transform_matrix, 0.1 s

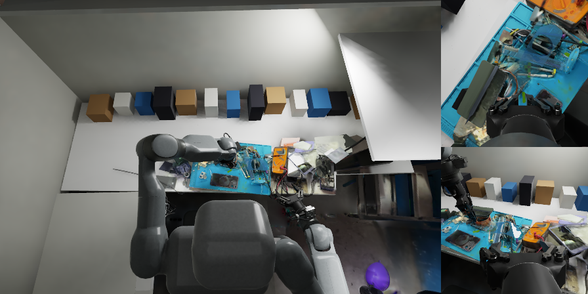R 295 -324 206, 79 24 -57, 28 -96 -2, 89. L 448 -73 107, 8 -14 -99, -87 -49 0, 17. Camera 26 -20 1382, 39 0 -92, -2 -100 -1
right matrix: 0.549 0.280 0.787 0.295 0.146 -0.960 0.239 -0.324 0.823 -0.016 -0.568 0.206; gripper: 0.089
left matrix: 0.486 -0.870 0.083 0.448 -0.858 -0.493 -0.142 -0.073 0.164 -0.002 -0.986 0.107; gripper: 0.017

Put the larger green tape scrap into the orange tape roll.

left matrix: 0.563 -0.822 0.082 0.433 -0.813 -0.569 -0.120 -0.066 0.146 0.001 -0.989 0.075; gripper: 0.018
